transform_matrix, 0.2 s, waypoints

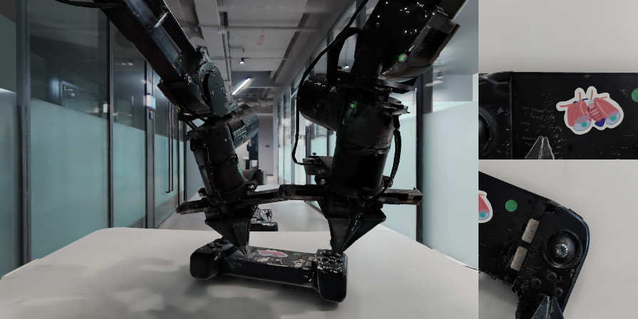R 367 -116 64, 40 6 -92, 5 -100 -4, 0. L 434 5 42, 26 -27 -93, -33 -93 18, 0. Camera -23 7 182, 100 1 -2, 1 -100 0
right matrix: 0.916 0.051 0.397 0.367 0.030 -0.998 0.058 -0.116 0.399 -0.041 -0.916 0.064; gripper: 0.000
left matrix: 0.906 -0.334 0.262 0.434 -0.262 -0.926 -0.273 0.005 0.333 0.179 -0.926 0.042; gripper: 0.000

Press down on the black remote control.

right matrix: 0.901 0.052 0.430 0.376 0.036 -0.998 0.045 -0.115 0.431 -0.025 -0.902 0.070
left matrix: 0.913 -0.318 0.256 0.431 -0.254 -0.934 -0.251 0.013 0.319 0.164 -0.933 0.035
